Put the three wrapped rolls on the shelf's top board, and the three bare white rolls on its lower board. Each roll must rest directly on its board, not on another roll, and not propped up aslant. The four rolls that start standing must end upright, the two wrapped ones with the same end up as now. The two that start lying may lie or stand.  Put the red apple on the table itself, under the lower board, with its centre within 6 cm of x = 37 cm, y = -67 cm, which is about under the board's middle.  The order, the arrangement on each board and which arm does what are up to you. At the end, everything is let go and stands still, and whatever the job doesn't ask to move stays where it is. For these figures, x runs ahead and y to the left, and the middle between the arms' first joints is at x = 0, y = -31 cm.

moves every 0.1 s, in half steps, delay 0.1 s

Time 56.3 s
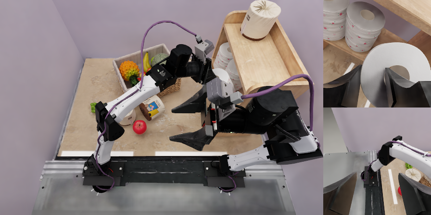C561 R503600295400502508508500600071 L554645370593523530537465414035

L496500498
L498504499
L500508500
L502506501
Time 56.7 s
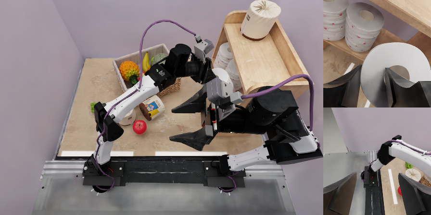C561 R503600295400502508508500600071 L553644370593523530537465414035

L501504503
L501504503
hold
hold
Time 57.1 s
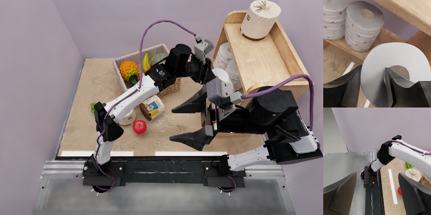C561 R503600295400502508508500600071 L553644370592524530537465414035

L523506499501502498490
L542510497502506496490
L563516497503506495490
L581534497500508496490
L595558495498510499490
L597564496496510500490
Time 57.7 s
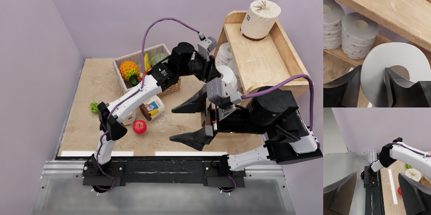C561 R503600295400502508508500600071 L559640369594518529533467412035

L580562499495508502490
L562556498495506504490
L543556495493504510490
L533558497492502511490
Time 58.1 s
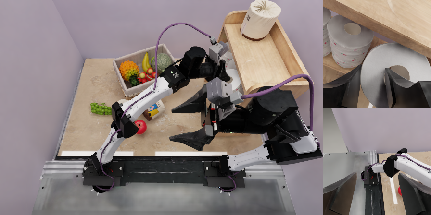C561 R503600295400502508508500600071 L569645369595517525530467410034

L524566497491500513490
L518574500491500513490
L518570500492500511490
L518568500493500510490
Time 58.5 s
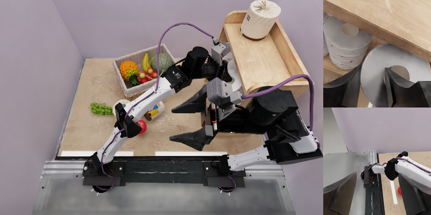C561 R503600295400502508508500600071 L570646368595519525530467411034

L516550499495500506490
L514536498
L513522496
L513520496
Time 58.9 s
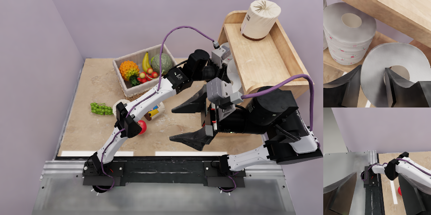C561 R503600295400502508508500600071 L571651369594523525531466411034

L512520495
L508518497
L506514501
L503508504
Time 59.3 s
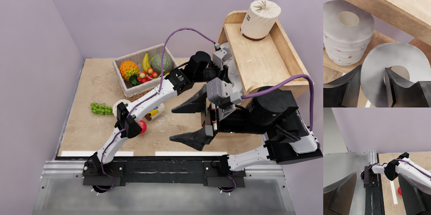C561 R503600295400502508508500600071 L572653368594523524531466411034

L501504503
L501504503
L501504503
L501506503
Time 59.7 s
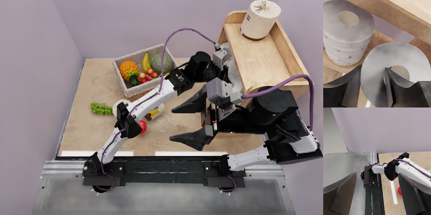C561 R503600295400502508508500600071 L572653368594523524531466411034

L501506503
L501506503
L501506503
L501506503
L501504503
L501504503
L501504503
hold
L497494501
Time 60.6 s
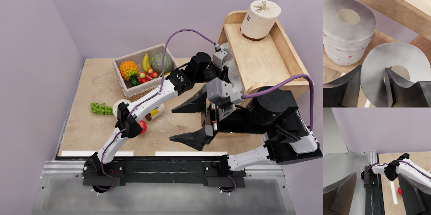C561 R503600295400502508508500600071 L573654368594523524531465412034

L497494501
L500494504501500498536
L504496509502500496536
L517490507502500492534
L529494501504502488500
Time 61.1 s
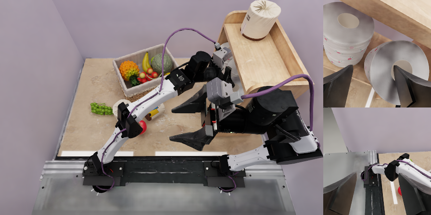C561 R503600295400502508508500600071 L573651368595520524530465411068

L522494496503502490500
L509490496501502494500
L485474490
L467460485
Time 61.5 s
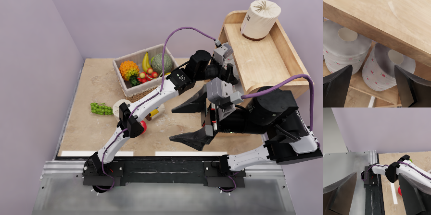C561 R503600295400502508508500600071 L575647370596513525528465411069

L444472478494496511500
L421482470490490520500
L395512459486476536500
L379542460483464545500
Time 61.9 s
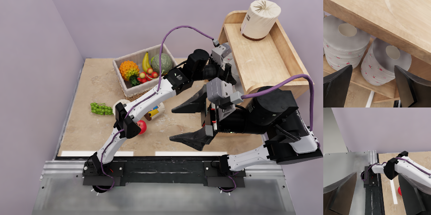C561 R503600295400502508508500600071 L570646367595517526531464412069

L368580463487450556500
L364610458487444563500
L358626456494442567500
L349628460501440568500
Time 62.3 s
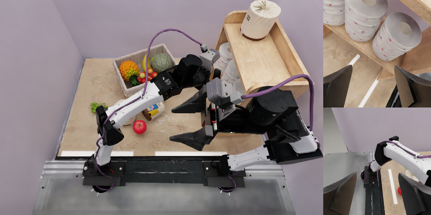C561 R503600295400502508508500600071 L553651361582537544555468423069

L338622465509440565500
L330612468515440562500
L325604468521444560500
L322596469526446559500
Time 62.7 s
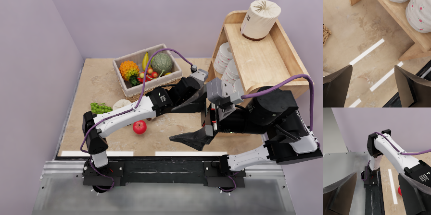C561 R503600295400502508508500600071 L535668354556555562578489439069

L322592469531450557500
L320592469534452556500
L318590468539456552500
L320586469542458549500
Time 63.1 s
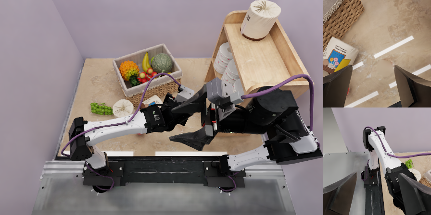C561 R503600295400502508508500600071 L514681348530556578589514456069

L322586470544460541500
L329580474547464531500
L334588477545466514500
L342590479545468496500
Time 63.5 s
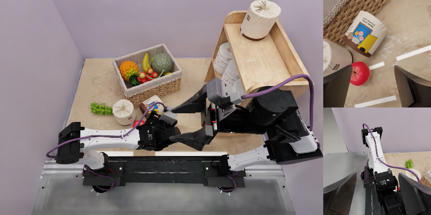C561 R503600295400502508508500600071 L492696341509545589590535474069

L366588484538468470500
L389586488530468450500
L418572493522472440500
L435562495517474437500
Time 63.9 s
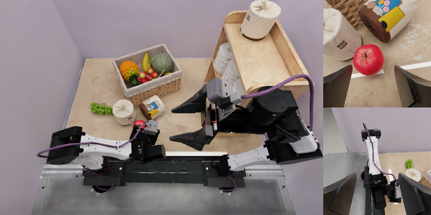C561 R503600295400502508508500600071 L475711337501534594597524490069

L453536500513482457500
L462516503512488477500
L469502504511494497500
L462502503511496508500
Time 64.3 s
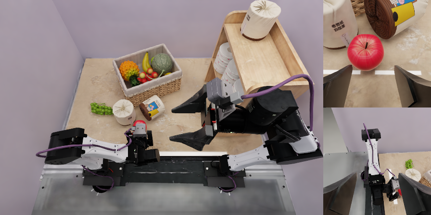C561 R503600295400502508508500600071 L473717337502532595600496499069

L455504504511498517500
L453504503510498519500
L458504503510498521500
L472500501505500516500
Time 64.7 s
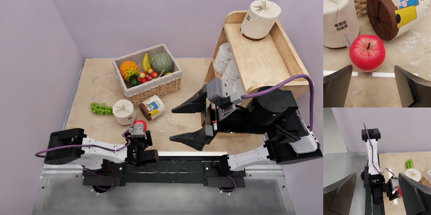C561 R503600295400502508508500600071 L471717337501529596600495501069

L483500502503500511500
L488502501503500508500
L496502500
hold
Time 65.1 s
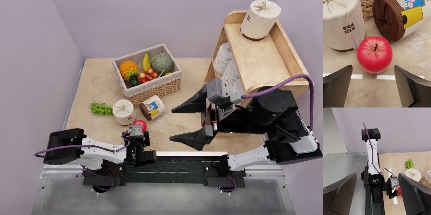C561 R503600295400502508508500600071 L468717337499526596600499501069

hold
L503502499
L503502499
hold
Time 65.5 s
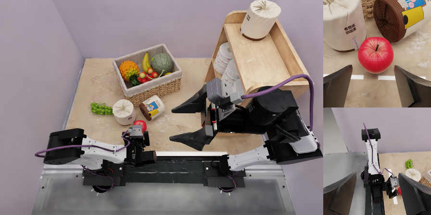C561 R503600295400502508508500600071 L467717337499526597600500501069

hold
hold
hold
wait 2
L504502505498500499515
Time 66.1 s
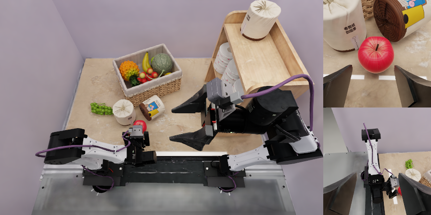C561 R503600295400502508508500600071 L467717337499526597600501501069

L505502512498500499515
L507506522498500499510
L506512528
L501520532
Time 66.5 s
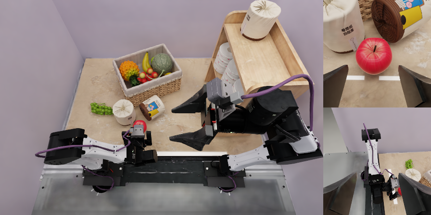C561 R503600295400502508508500600071 L468717339499525597600502501083

L508522533
L513524532496504495500
L516524533497506494500
L517526532496506495500
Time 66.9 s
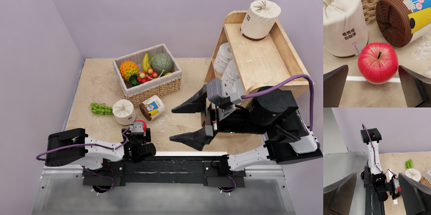C561 R503600295400502508508500600071 L466720343496525597600503503083

L517524529497508494500
L520516526496508491500
L519514524496508491500
L519506516497508492500
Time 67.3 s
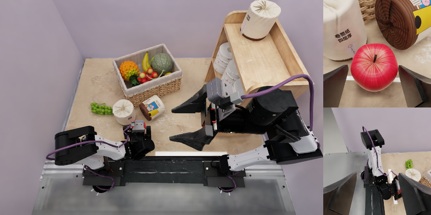C561 R503600295400502508508500600071 L467724348496526597600504503083

L513506509497508492500
L509504505498506495500
L507504504497506494500
L505504503496504495500
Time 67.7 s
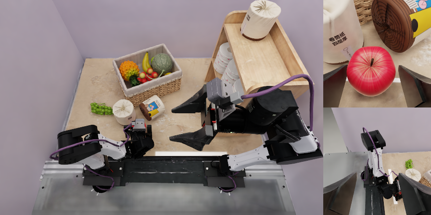C561 R503600295400502508508500600071 L468724349497525597600503502083

L505504503496504495500
L504504502
hold
hold
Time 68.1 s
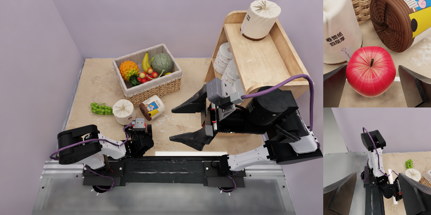C561 R503600295400502508508500600071 L468725349499527596600502501083

hold
hold
hold
hold
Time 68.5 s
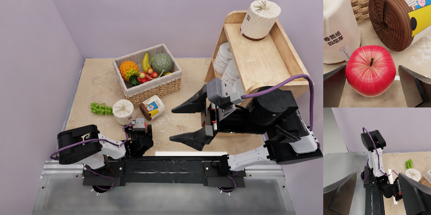C561 R503600295400502508508500600071 L469725349500528596600501500083

L500498500503500499460
L500498500502500501460
L497500501502500501460
L499500502500500500460
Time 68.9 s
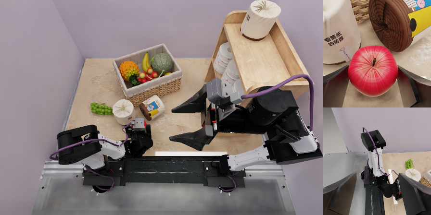C561 R503600295400502508508500600071 L469725349500527596600501500073

L500488500500500500460
L500474500500498500460
L506462492497506505490
L515452488494512508490
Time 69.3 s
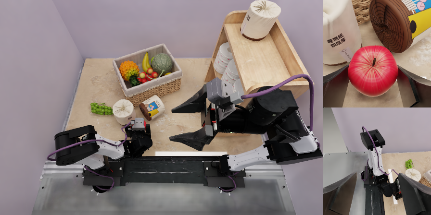C561 R503600295400502508508500600071 L468723349500527596600501500073

L560466466485536515490
L599484448476558524490
L644492444470570518490
L666484453468570506490
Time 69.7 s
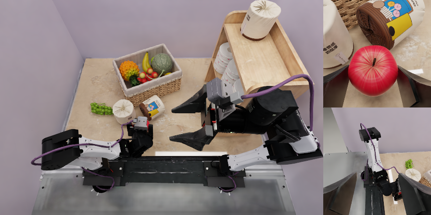C561 R503600295400502508508500600071 L476717345514532594599503485073

L672478481470558493490
L668478497470552484490
L658484517472544481490
L651482531474538477490
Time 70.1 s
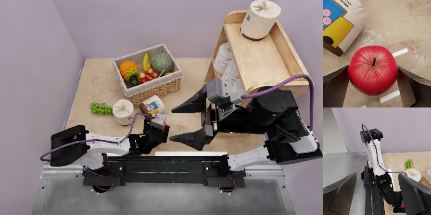C561 R503600295400502508508500600071 L499716343538545581591497459073

L647476538481536472490
L644472539484536469490
L633470540489534469490
L627468541492532469490
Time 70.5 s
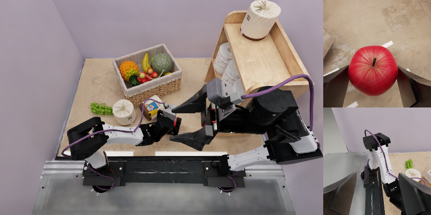C561 R503600295400502508508500600071 L516717350551550570585485449073

L623464541496532469490
L618464541498530470490
L611464542502530470490
L607464542504530471490
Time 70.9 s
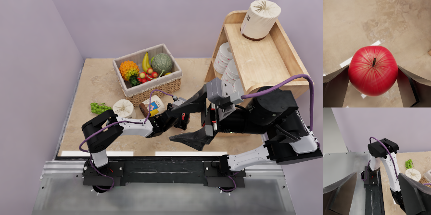C561 R503600295400502508508500600071 L530717357563548561577475441073

L600464541506528471490
L597464539509528471490
L592464536512528472490
L586464534512526472490
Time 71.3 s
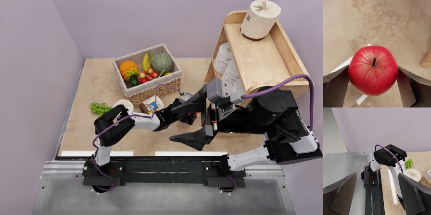C561 R503600295400502508508500600071 L541718363572543555569468434073

L582464533514526473490
L580464533516526474490
L574464532517524475490
L568466529516524477490
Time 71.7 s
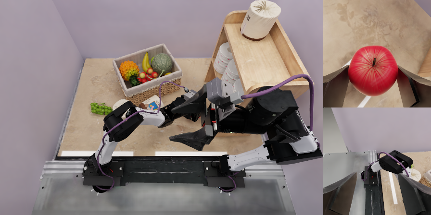C561 R503600295400502508508500600071 L549719368579536549560466428073

L564466524516522477490
L561466525518522478490
L558466523518520478490
L554468521517520480490
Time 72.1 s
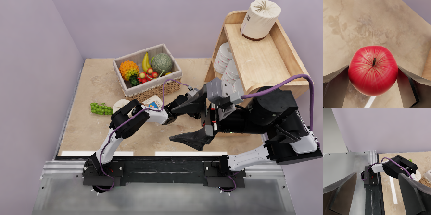C561 R503600295400502508508500600071 L556720372585530544552466422073

L548468520517518480490
L546468520519518481490
L544468519519518481490
L543470518519518481490
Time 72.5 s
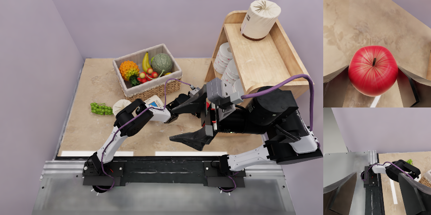C561 R503600295400502508508500600071 L560721375588525540546468417073

L541470517519518481490
L540470514519516481490
L539470516518516482490
L539470516518516482490
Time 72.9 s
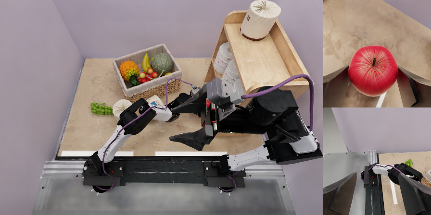C561 R503600295400502508508500600071 L564723377591519536541470414073

L537470515521516482490
L536472514521516482490
L534476513520516483490
L534476513520516483490
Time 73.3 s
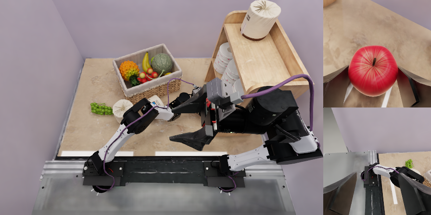C561 R503600295400502508508500600071 L567723380593514533536474410073

L528476508516512486490
L519474503513510489490
L514476498510508489490
L513476500507506490490
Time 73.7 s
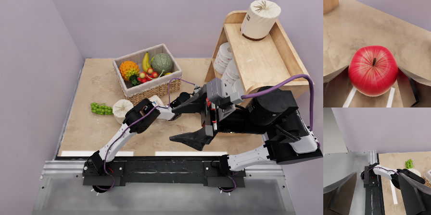C561 R503600295400502508508500600071 L569723381595510530532477408073

L513476500507506490490
L513478500507506490490
L511478501506504492490
L508480502505504494490
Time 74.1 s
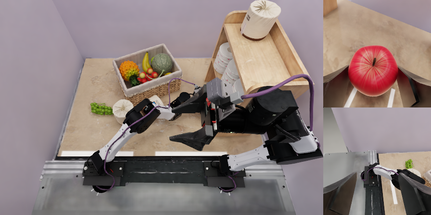C561 R503600295400502508508500600071 L570723381595507529530478407073

L504486502
L504492502
hold
L500504500
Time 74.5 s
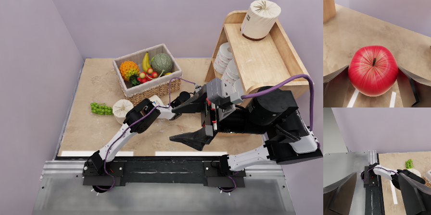C561 R503600295400502508508500600071 L571720381596504527528479406073

L498506499
L498506499
L498506499
L498506499
L498506499
L498506499
L498506499
L498506499
L503508504503500499490
L508512506505504498490
L520510510505504498490
L529502513505504496490
L536488512505502496490
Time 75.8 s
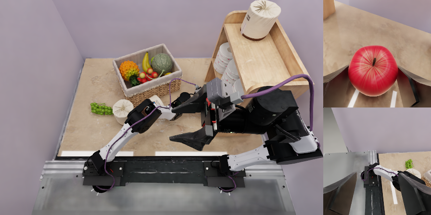C561 R503600295400502508508500600071 L573723382596503527527481406073

L538492509
L540500505
L542504506
L540508505
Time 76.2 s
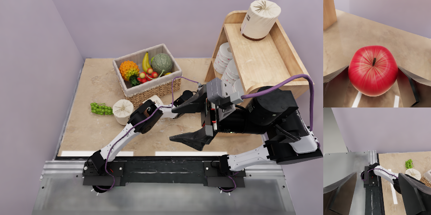C561 R503600295400502508508500600071 L577721385596500527526482405073

L543510500
L539510495
L536512492
L531514489
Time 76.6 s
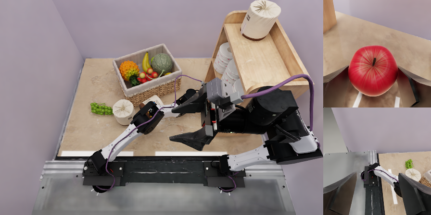C561 R503600295400502508508500600071 L582722388596500527526482405073

L527514491
L521508490
L516508490
L511508488
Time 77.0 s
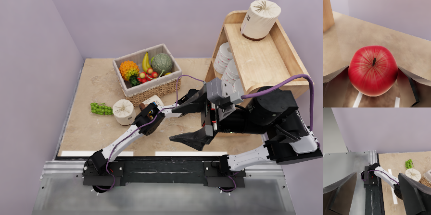C561 R503600295400502508508500600071 L584723388596500526526482405073

L511508488
L511508488
L511508488
L509508487
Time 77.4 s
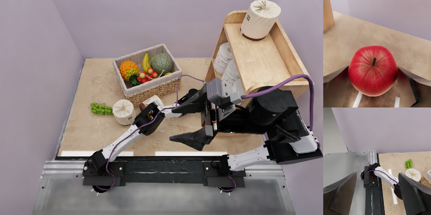C561 R503600295400502508508500600071 L585723388596501527526482405073

L507508490
L504508493
L501508498
L498508499
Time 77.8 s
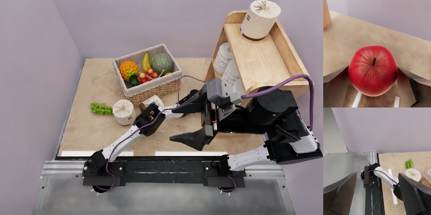C561 R503600295400502508508500600071 L586723387596501527526482405073

L497508501
L497508501
L497508501
L497508501
L498506499
L497506501
L498506499
L498506499
L498506499499500502514
L498506499499500502512
L486504497499500502511
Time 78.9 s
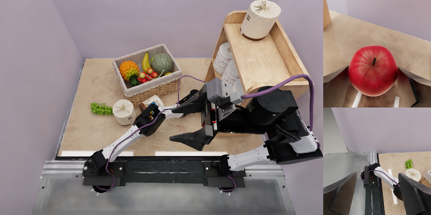C561 R503600295400502508508500600071 L586724387596502527526482405078

L474496493
L454480489
L440442489505500491500
L426428486501500494500
